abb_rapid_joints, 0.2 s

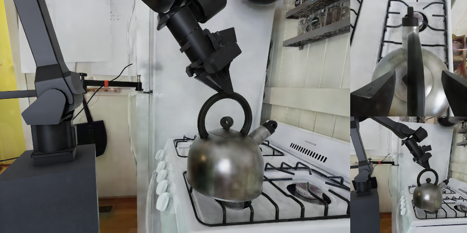R joints -9 77 53 -27 3 4, 353 -67 264, 61 -15 -78, -24 -97 0, 43. Camera 78 -394 266, 41 90 -17, 91 -41 3
MoveAbsJ [-9.4,77.5,53.3,-27.2,2.7,3.6], vmax, fine, tool0;
g_MoveTo 43.5;

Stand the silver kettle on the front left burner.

MoveAbsJ [-9.6,80.6,52.7,-23.6,2.4,3.3], vmax, fine, tool0;
g_MoveTo 44.2;
